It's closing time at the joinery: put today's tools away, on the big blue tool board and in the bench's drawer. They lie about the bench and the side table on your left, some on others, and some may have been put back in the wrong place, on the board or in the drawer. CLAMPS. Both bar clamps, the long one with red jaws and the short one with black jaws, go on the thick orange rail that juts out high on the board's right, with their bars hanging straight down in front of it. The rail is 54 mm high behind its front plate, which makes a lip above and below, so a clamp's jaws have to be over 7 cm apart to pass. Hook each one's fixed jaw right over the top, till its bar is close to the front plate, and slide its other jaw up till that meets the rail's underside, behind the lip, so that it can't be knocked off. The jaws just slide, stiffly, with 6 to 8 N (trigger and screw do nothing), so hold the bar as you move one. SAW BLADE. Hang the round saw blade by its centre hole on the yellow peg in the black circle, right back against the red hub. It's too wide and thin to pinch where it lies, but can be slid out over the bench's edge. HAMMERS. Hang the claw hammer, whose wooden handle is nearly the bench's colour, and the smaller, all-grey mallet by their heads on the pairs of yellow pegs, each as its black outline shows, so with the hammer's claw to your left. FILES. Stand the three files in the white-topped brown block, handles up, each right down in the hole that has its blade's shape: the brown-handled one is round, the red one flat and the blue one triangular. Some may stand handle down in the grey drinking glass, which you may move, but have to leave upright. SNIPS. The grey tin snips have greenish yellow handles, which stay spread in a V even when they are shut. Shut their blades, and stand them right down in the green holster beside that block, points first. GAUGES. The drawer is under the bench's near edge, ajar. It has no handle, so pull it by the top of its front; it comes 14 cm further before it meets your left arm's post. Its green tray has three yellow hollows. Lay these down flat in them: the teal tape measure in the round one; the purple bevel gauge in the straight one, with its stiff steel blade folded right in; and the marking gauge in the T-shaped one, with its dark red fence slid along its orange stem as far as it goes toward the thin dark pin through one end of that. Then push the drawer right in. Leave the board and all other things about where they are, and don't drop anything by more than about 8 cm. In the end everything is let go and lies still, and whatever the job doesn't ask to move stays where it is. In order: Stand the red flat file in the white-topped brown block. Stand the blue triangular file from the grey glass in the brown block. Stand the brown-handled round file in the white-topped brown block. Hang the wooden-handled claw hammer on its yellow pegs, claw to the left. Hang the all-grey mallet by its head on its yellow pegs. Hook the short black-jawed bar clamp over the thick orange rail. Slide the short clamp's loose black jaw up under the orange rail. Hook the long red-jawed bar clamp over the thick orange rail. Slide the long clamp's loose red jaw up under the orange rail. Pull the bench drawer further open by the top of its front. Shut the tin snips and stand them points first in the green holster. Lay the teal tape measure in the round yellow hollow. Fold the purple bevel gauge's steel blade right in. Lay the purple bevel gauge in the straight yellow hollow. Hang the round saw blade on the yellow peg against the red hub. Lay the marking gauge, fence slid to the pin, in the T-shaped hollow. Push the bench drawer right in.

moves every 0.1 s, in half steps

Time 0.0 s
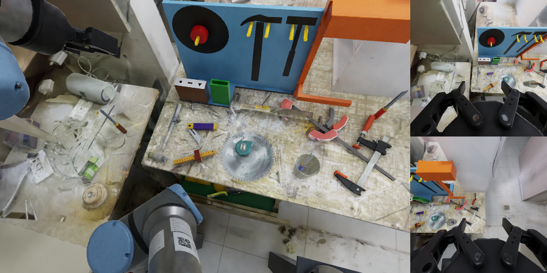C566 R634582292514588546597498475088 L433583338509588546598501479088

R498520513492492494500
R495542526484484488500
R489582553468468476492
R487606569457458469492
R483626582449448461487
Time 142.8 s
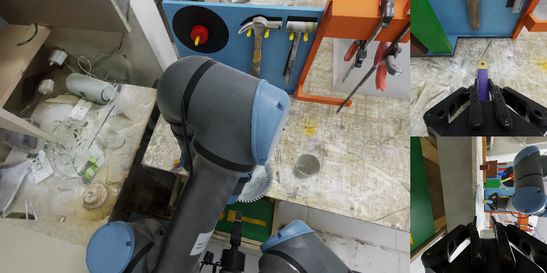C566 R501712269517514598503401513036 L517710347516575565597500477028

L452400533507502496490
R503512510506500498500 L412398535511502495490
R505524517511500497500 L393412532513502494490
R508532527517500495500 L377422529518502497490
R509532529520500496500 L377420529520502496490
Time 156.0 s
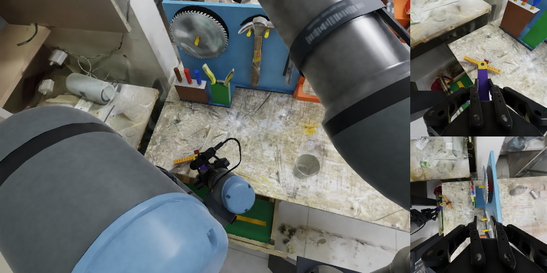C566 R510599392474596512533497594038 L473696302462583542575501566028

R571484451506508507522 L502582376486456496490
R570484450507508508533 L501598387489458497490
R572484447509508508522 L502606395490456501474
R572486447511508507531 L499622415497460505474
R570486448511508507521 L498630430504462507474
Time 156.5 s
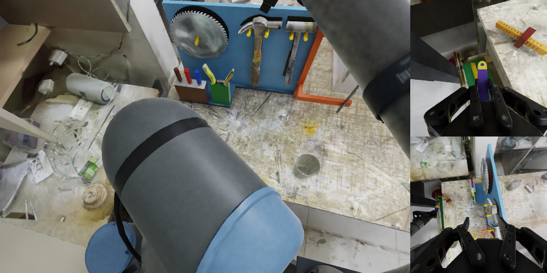C566 R526597380469593520540494592078 L473720279452585522549505587027

R570486448511510507515 L492640454510466512490
R573486445511510509505 L490642466512464513490
R568488448512510507500 L476642497512468511490
R563488452512508507500 L461638516509474510490
R545490463509506503500 L444618529504484507490
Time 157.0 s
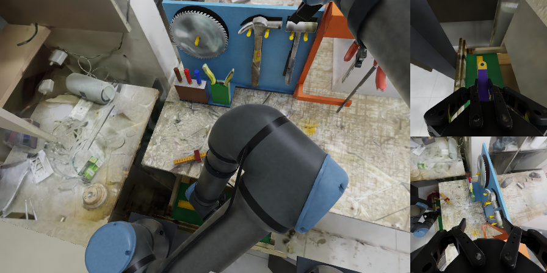C566 R541595369466589530546488588088 L468752276440579516526500597027

R536492473506504505500 L437602525503490503490
R520494484 L442572515
R515496487502502501500 L450554509
R508496493 L467532502
R507496494 L473524500499500502490
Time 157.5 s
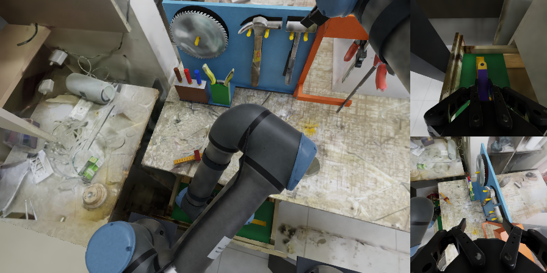C566 R545594366466588532548487587088 L458766279440578515523499597027

R503496497 L487512500
R501496498 L494504500
hold
hold
L485504500
L472510504501498502490
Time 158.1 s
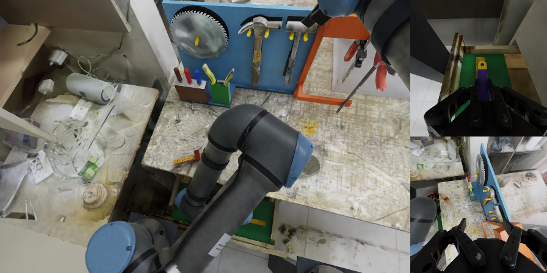C566 R546594365466588532548487587088 L456767280439578515523499597027

L460514506
L460514506
L460514506499500502490
L457514504
L466516504
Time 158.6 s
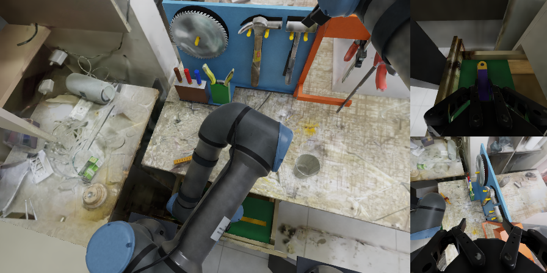C566 R546594365466588532548487587088 L447770281438577514522500598027

L474518504501498502490
L488518502
L494516500
L499516498
L499516498
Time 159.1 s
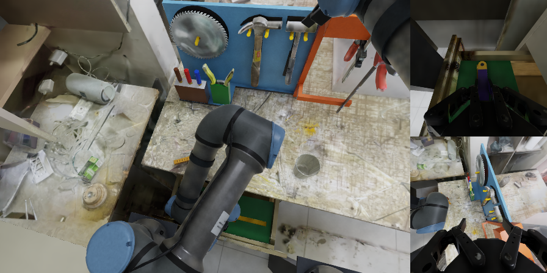C566 R546594365466588532548487587088 L445774282437576514521500598027

L499518498
L497516497
L498510499
L498504499
hold
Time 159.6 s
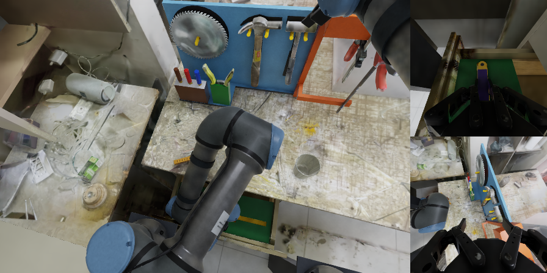C566 R546594365466588532548487587088 L444776282437576514521500598027

hold
L499502498500500500516
L499502498500500500516
L499500498500500500516
L500500500500500500507
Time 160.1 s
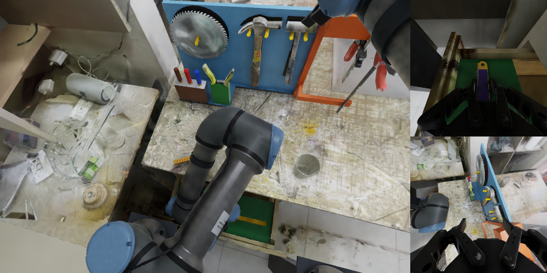C566 R546594365466588532548487587088 L444776282437576514521500598042

hold
hold
L514482498
L527462498
L558430493496502499500
L578412487494504500500
